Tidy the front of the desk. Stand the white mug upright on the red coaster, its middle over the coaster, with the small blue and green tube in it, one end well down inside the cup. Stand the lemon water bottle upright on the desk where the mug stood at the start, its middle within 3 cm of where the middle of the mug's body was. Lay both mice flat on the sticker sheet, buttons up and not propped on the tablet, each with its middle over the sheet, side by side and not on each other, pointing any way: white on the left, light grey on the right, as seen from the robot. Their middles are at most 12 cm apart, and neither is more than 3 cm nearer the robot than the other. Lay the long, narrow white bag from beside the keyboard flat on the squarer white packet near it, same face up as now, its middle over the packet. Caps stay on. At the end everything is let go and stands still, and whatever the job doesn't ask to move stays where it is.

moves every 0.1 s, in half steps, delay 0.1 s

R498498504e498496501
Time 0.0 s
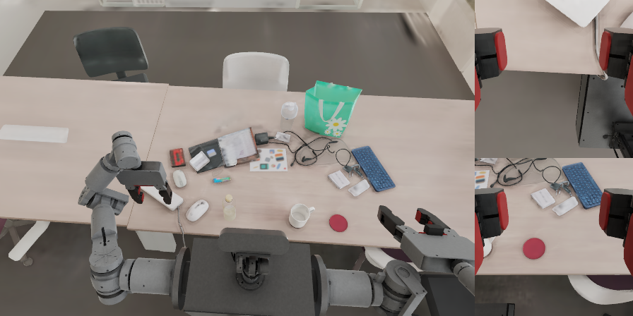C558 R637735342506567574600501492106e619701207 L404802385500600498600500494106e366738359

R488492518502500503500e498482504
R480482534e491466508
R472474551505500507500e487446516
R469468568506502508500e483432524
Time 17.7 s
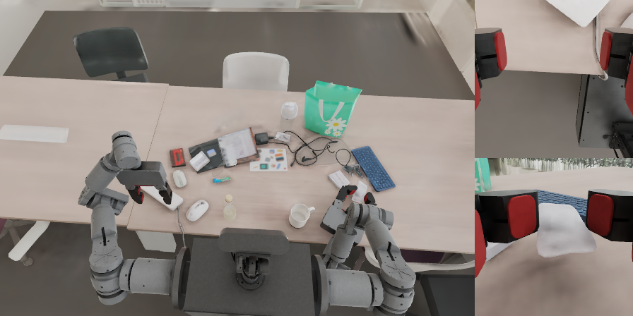C558 R648824412552510585585503448021e611757351 L404802385500600498600500494106e366738359

R470470597516456499492e535492498
R457478588510448498492e541490496
R447490571503446498492e545488495
R442504550497446495492e544488494
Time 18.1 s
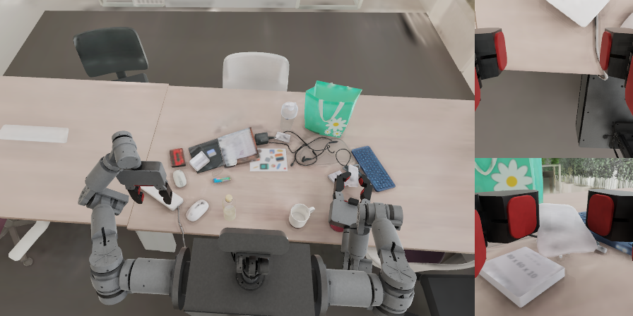C558 R639819430519502598598506481021e619755350 L404802385500600498600500494106e366738359

R448518527493450493492e541490493
R459528507488456494493e536490492
R471530493487468495493e528490495
R484520491492482496493e518494497
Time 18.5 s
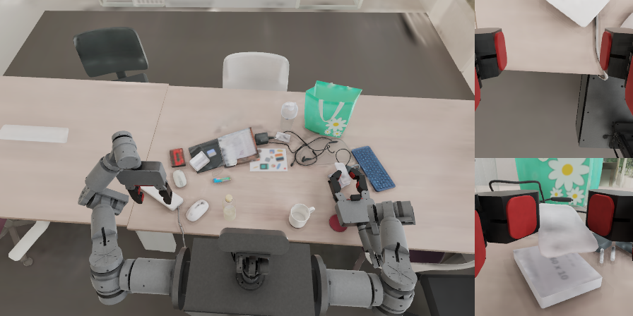C558 R630824433487509599599501513019e626753349 L404802385500600498600500494106e366738359

R492510496496492498494e506500498
hold
hold
hold
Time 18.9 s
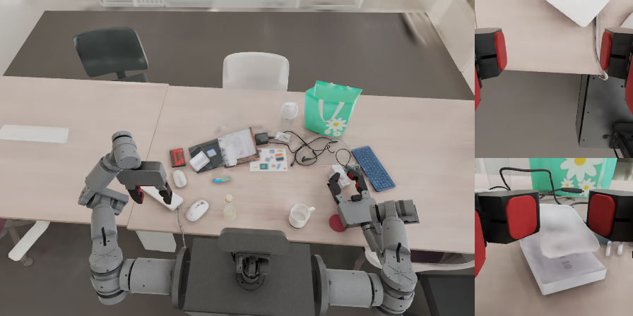C558 R629825433484511598599500516019e627753349 L404802385500600498600500494106e366738359

hold
R502510499
R502522499
R502526499
R502528499
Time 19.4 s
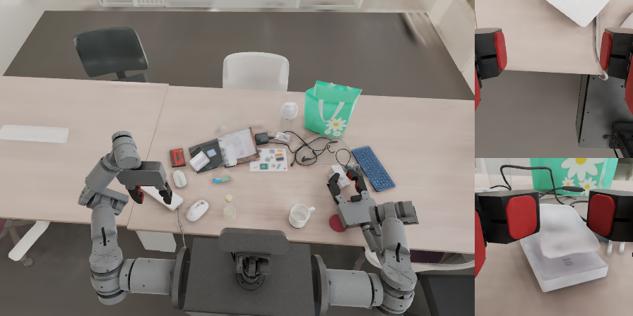C558 R629828433484510598599500516019e627755348 L404802385500600498600500494106e366738359

R502516499500500500540
R502506499500500500540
R502500499500500500540
R500500500500500500540
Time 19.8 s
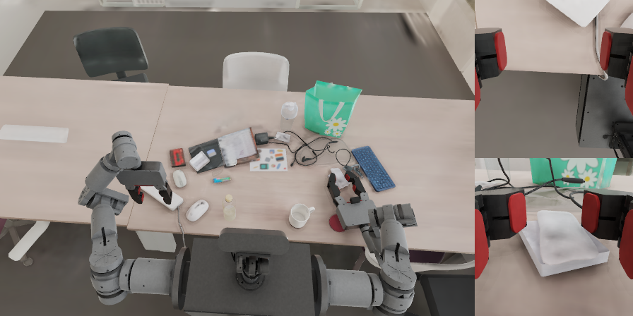C558 R630831433484511598599500516041e627757347 L404802385500600498600500494106e366738359

R500498500500500500540
R500498500500500500529
R500500500500500500531
R500500500500500500510
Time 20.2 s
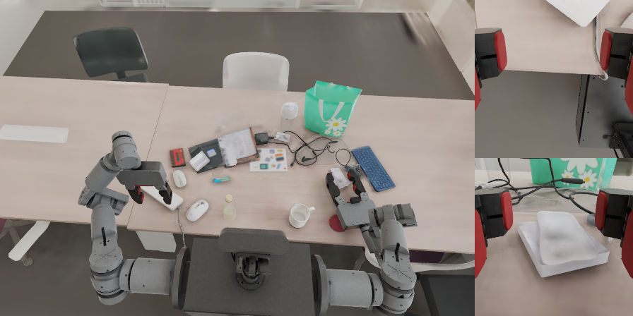C558 R630831433484511598599500516106e627757347 L404802385500600498600500494106e366738359

hold
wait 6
R503494493
R503488486
R513458469499486498500
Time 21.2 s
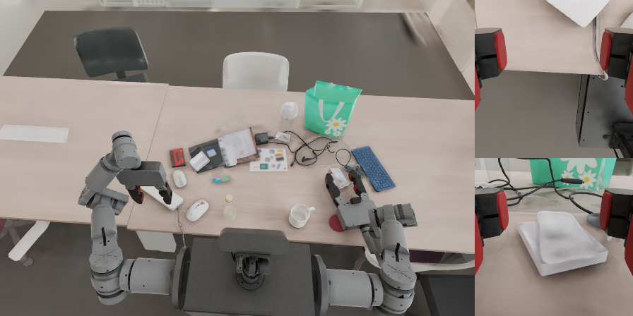C558 R630830431484511598599500516106e630755347 L404802385500600498600500494106e366738359

R522430455498472497500
R535416456497468495500
R531416461497468495500
R533412467497468495500
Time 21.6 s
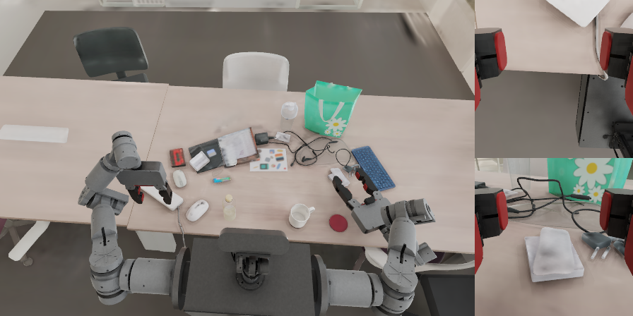C558 R636814423464514592593498537106e640746346 L404802385500600498600500494106e366738359

R534412472495468496500
R536410475497468495500
R536412475497468495500
R523448484498482497500
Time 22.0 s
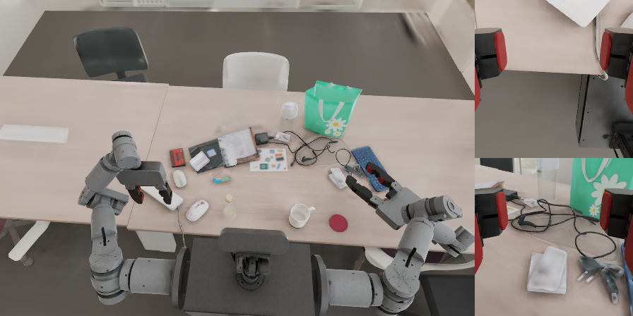C558 R643795417443517581581497558106e651736342 L404802385500600498600500494106e366738359

R508486494
hold
hold
hold
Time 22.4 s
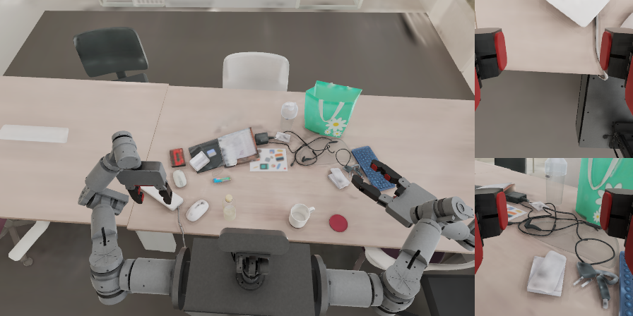C558 R644793416442518579580496560106e654733340 L404802385500600498600500494106e365738359

L503506518504496499500e497500499
L510518564516484501500e492496496
L514530622531474503500e487494495
L511532663541472503500e483494493
L505522672546478502500e483494493
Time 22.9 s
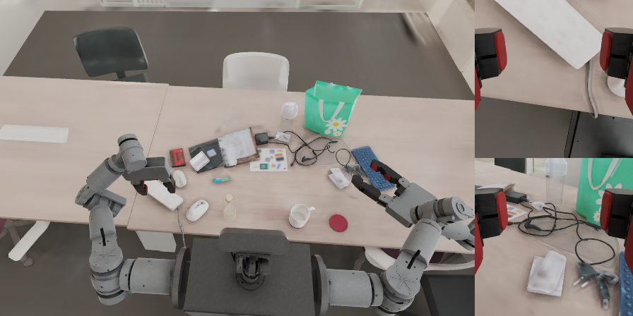C558 R644793416442518579580496560106e654733340 L406806408497598518600501509106e363737358

L502510650541486503500e484496491
L500502595526494502500e489498495
L500500539510498500500e495500496
L500500507
